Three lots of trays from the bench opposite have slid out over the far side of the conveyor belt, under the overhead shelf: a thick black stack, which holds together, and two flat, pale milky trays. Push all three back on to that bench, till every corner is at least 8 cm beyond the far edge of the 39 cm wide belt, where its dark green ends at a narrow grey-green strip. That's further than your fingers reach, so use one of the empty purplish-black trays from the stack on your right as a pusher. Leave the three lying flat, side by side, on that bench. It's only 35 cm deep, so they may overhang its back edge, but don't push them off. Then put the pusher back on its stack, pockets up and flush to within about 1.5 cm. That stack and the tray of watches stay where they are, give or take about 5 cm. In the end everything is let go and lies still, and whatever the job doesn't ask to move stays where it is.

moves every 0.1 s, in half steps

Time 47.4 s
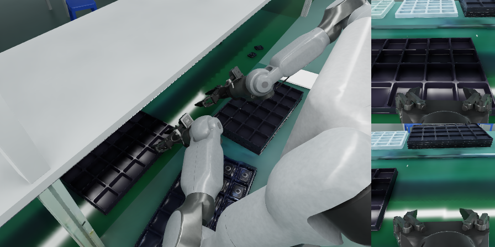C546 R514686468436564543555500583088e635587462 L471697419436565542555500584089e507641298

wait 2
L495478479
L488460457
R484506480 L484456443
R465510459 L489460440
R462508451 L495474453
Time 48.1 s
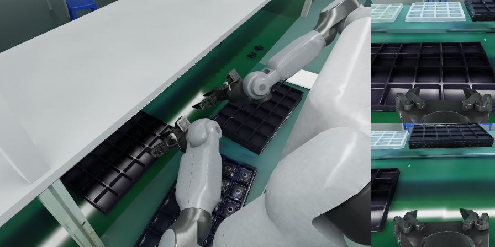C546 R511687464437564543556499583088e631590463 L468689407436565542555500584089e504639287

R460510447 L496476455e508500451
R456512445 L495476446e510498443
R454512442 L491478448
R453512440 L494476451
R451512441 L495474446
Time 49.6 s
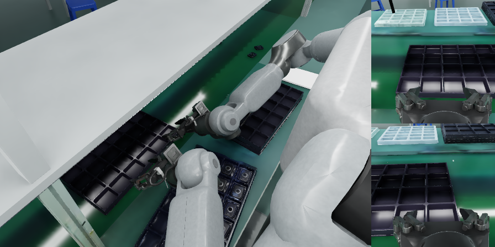C546 R482695430437564543556499583088e595615452 L463674368436565542555500584089e503623247

R454508442 L495476450
R455510448 L495476450
R458508449 L493478454
R474504465 L497486473
R488500482 L497488478
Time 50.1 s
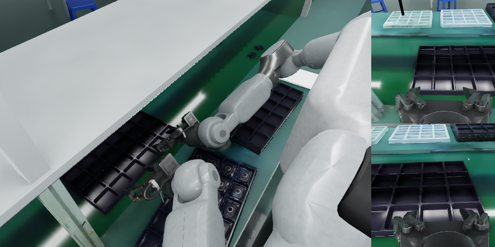C546 R473697419436564543555500583088e584621445 L461670357436565542555500584089e503612236

R497498495 L498488475
L495488475e509476474
L497490481e508482480
L499492484
L499494488
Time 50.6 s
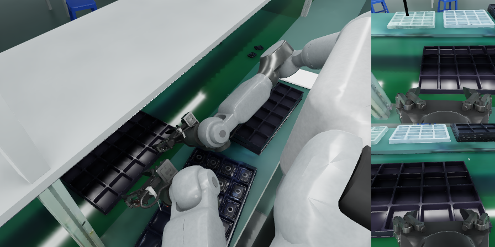C546 R472696418436564543555500583088e584621445 L460668351436565542555499584089e504606231

L499494491
L498494489
L499494491
L499496491
L498496494
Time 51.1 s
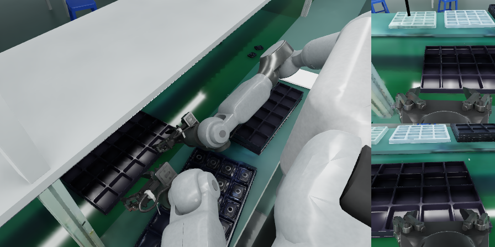C546 R472696418436564543555500583088e584621445 L460667349437565542555499584089e504603229

L498496497
hold
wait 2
R489506502500498500500
R481510503500494500500
R484514506
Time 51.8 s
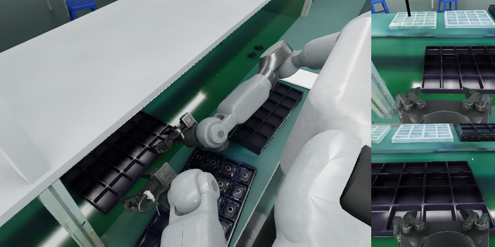C546 R470698418435564541553500585088e584621444 L460666348436565542555499584089e504602229

R491516508
R496522505
R498524501
R500524500
R498524501
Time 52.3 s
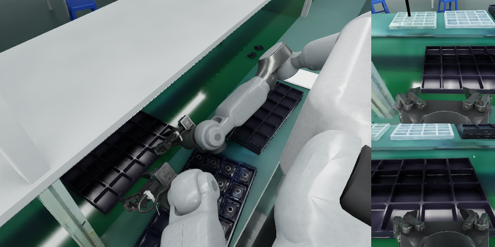C546 R469702419435564541553500585088e583622443 L460666348436565542555499584089e504602228

R498516501
R500508500
R499502498500500500460
R500502500500500500460
R500502500500500500460
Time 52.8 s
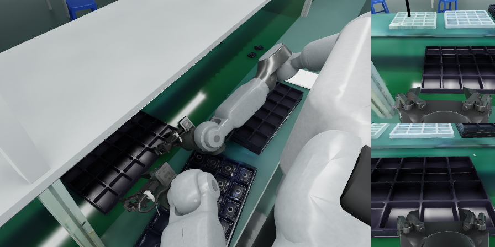C546 R469704419435564541553499585079e583622443 L460666348437565542555499584089e504602228

R502502499500500500460
R502502499500500500460
R500490500
R500478500
R500466500
R497456502
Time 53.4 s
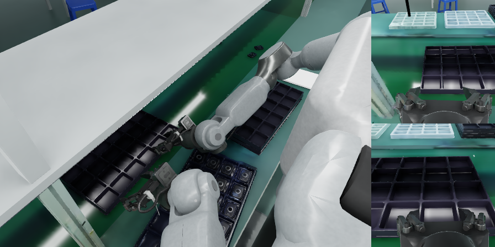C546 R470702419436565541553499585079e583622444 L460666348437565542555499584089e504602228

R493466504
R493482504
R498492504
R498492504
R497494502
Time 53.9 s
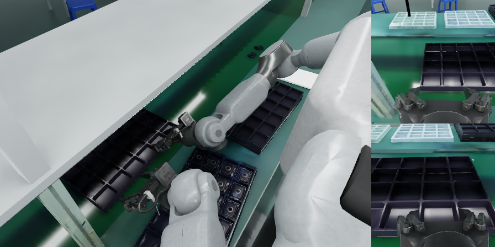C546 R469698419435564541553499585079e584620445 L460666348437565542555499584089e504602228

R497496502
hold
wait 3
R523478509
R544456519
R563446530
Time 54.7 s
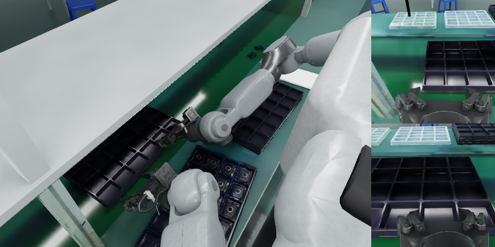C546 R473694420435564541553499585079e586619448 L460666348437565542555499584089e504602228

R572448536
R577468535
R574486535
R562500528
R566506526499502498490
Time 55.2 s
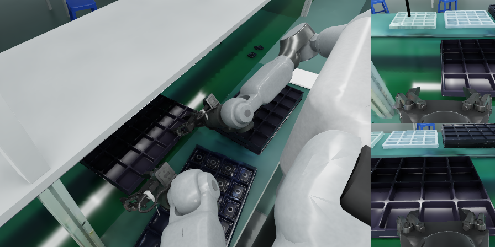C546 R489686428435564541553499585079e602611456 L460666348437565542555499584089e504602228

R570504525
R564506524
R566508526
R569506528500502500490
R567508525
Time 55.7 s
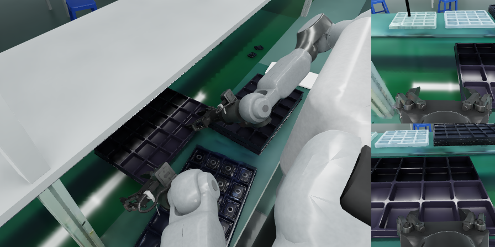C546 R505686435435564542554500584079e617604460 L460666348437565542555499584089e504602228

R567508525
R570504525
R567506527
R568506526501504497490
R571506527
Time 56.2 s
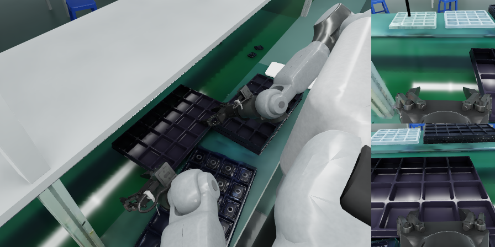C546 R520686441436563543555500583079e630595461 L460666348437565542555499584089e504602228

R565506521
R568506526
R571504527
R568506526
R570506525
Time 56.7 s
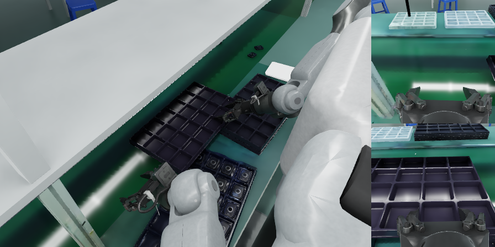C546 R534686447436564543556500583079e642585460 L460666348437565542555499584089e504602228

R571504527499502498490
R568506526
R568506526
R572504524
R568506526501504497490
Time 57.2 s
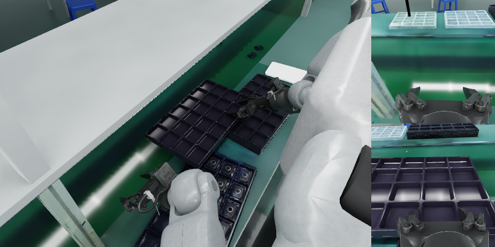C546 R548686452436564543556501583079e650574458 L460666348437565542555499584089e504602228

R571506530
R571504527
R569506528
R571506530
R572504528
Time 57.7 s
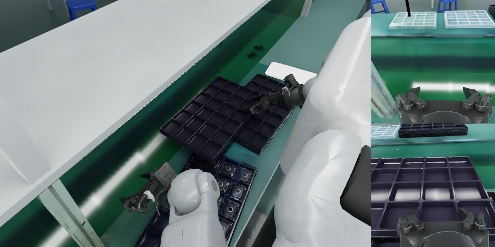C546 R562686458436564543557501582079e656564455 L460666348437565542555499584089e504602228

R572506528
R572506528501504497490
R575504529
R569506528
R572506528
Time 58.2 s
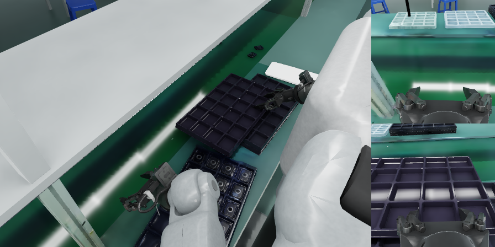C546 R578686465437564544558501582079e660555452 L460666348437565542555499584089e504602228

R572504528
R571504527
R572504528502504496490
R574504527
R567506525e519484482
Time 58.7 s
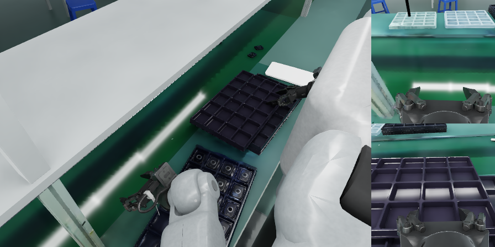C546 R594687471438564545559500581079e661550450 L460666348437565542555499584089e504602228

R568504526e523484477
R568498534
R564498534
R563502530
R561502529500504500490
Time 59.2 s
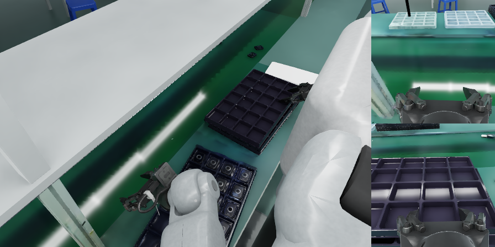C546 R608688477438565545559500581079e666548445 L460666348437565542555499584089e504602228

R543510524
R521516513e518518488
R502520503e513524494
R498522501
R498514501
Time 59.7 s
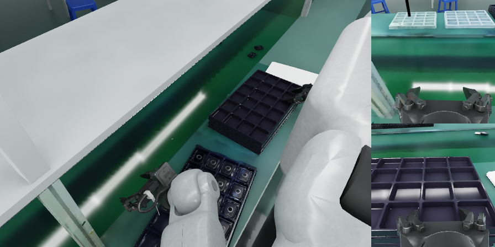C546 R612692480439564546560500580079e669551443 L460666348437565542555499584089e504602228

R501506497e503508498
R503502498500498500514e506502494
R503502498500498500511
R503502498500500500509
R504502499
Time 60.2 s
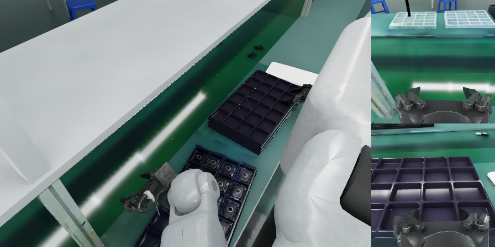C546 R612692480438564546560500580088e670552443 L460666348437565542555499584089e504602228

R504502499
R502502499
hold
R505474497
R508448497
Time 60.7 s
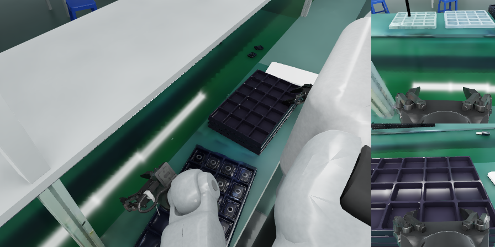C546 R613690479438564546560500580088e671550440 L460666348437565542555499584089e504602228

R517438496e553448421
R522444497e554456415
R524438500
R525434498
R524442496e533460417
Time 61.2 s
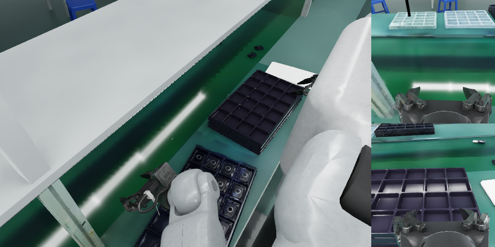C546 R617676476438565545559500580088e680538424 L460666348437565542555499584089e504602228

R524452496e532472416
R512466504
R502486503
R496496501
R494498499
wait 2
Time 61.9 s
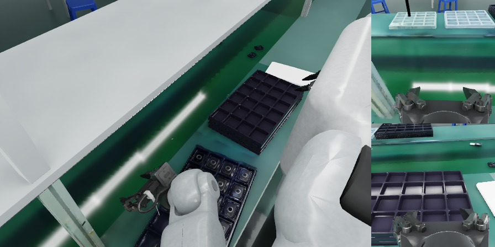C546 R620671476439564546560500580088e684535415 L460666348437565542555499584089e504602228

hold
hold
hold
hold
hold
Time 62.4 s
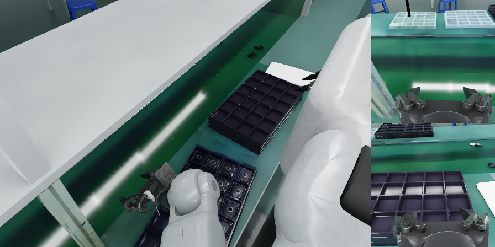C546 R620671476439564546560500580088e684535415 L460666348437565542555499584089e504602228

hold
hold
hold
hold
hold
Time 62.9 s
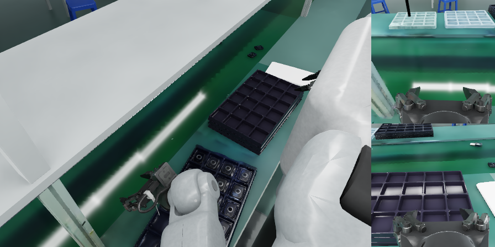C546 R620671476439564546560500580088e684535415 L460666348437565542555499584089e504602228

hold
hold
hold
hold
hold
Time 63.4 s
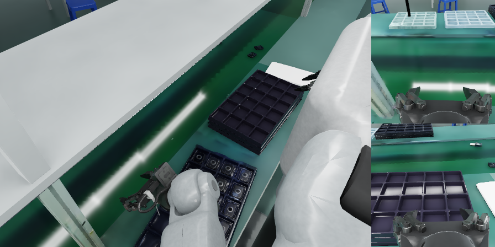C546 R620671476439564546560500580088e684535415 L460666348437565542555499584089e504602228

done
